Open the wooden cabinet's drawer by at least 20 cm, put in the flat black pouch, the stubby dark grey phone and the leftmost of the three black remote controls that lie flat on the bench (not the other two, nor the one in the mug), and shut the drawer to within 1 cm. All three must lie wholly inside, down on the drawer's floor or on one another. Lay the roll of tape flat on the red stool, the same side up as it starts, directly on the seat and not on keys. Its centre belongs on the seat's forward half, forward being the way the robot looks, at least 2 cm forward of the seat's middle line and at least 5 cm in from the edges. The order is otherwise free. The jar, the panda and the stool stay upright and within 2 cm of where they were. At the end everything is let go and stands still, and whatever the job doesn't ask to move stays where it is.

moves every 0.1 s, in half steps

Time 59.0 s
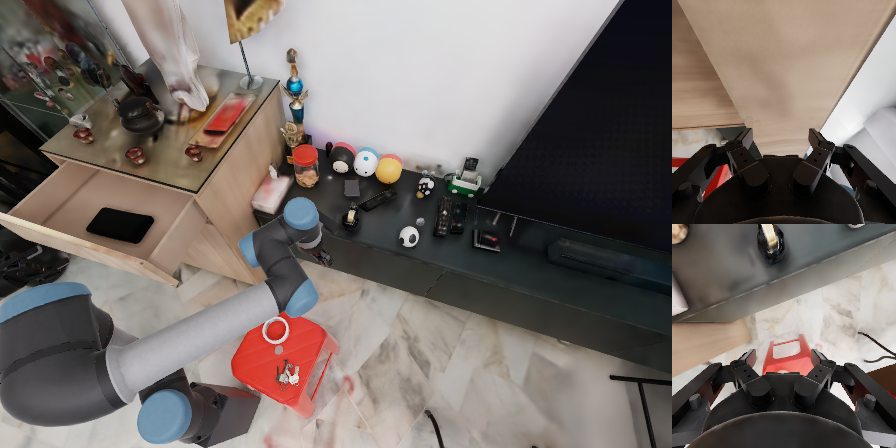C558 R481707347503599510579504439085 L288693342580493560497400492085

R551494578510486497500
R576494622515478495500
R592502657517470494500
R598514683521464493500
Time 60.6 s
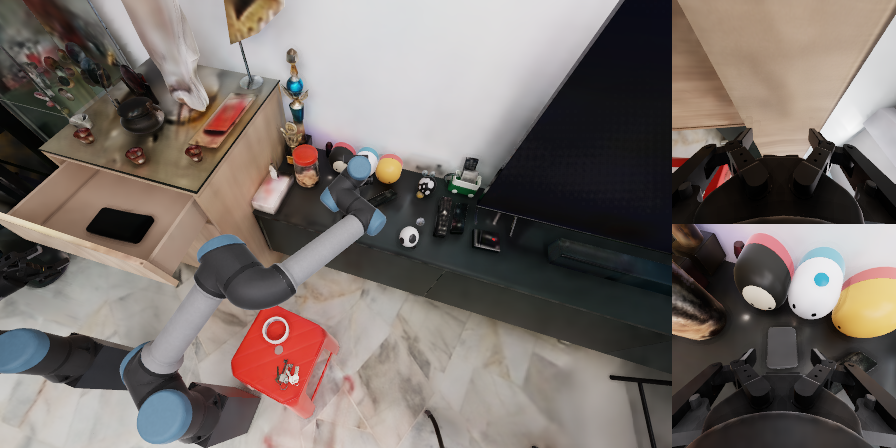C558 R516730440499587550600500503085 L288693342580493560497400492085

hold
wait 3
R499514504
R499524509
R498530513500498500500
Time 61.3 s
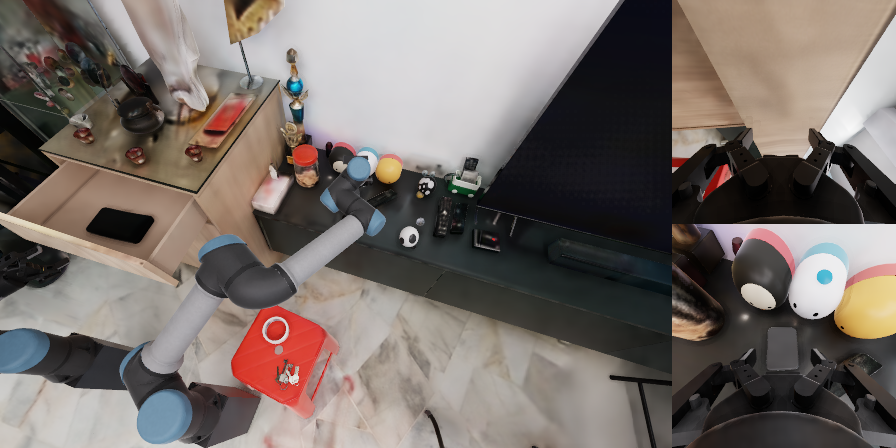C558 R515732442499587550600500503085 L288693342580493560497400492085

R498528513
R498528513
R498528513
R499530515
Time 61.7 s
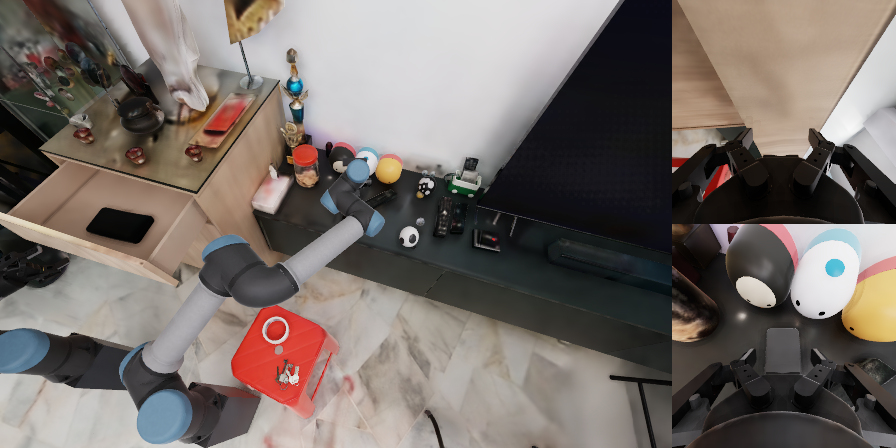C558 R515737444498587550600500504085 L288693342580493560497400492085

R499530515500498500500
R498528513
R499522511
R499518509
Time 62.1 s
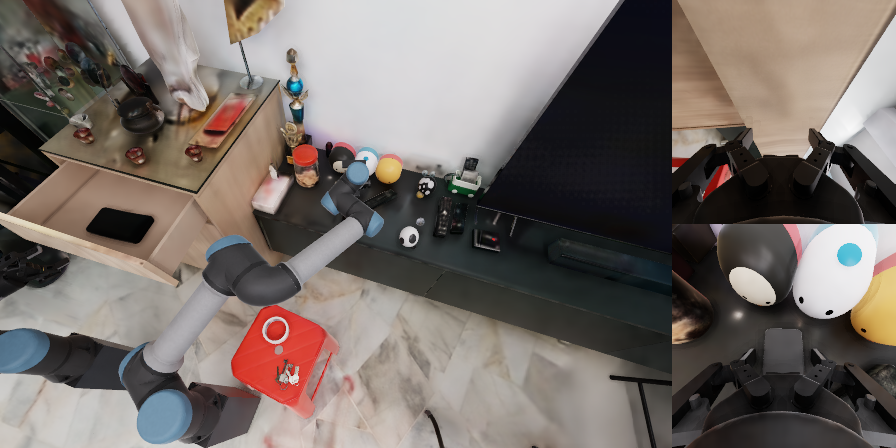C558 R515742446498587550600500504085 L288693342580493560497400492085

R500512506
R499510504
R501504504500500500460
R501502502500500500460
